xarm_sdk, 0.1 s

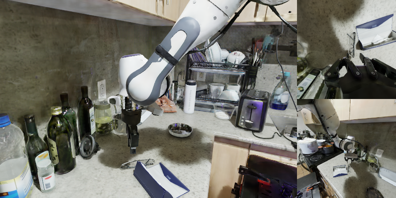R 584 72 86, 0 0 -100, -74 68 0, 47. Camera 212 563 486, 50 -81 -32, -85 -53 2
arm.set_servo_cartesian([583.6, 72.0, 85.9, -179.8, 0.1, -132.6])
arm.set_gripper_position(458)

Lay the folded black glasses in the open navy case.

arm.set_servo_cartesian([591.1, 76.9, 62.9, -179.8, 0.1, -132.2])
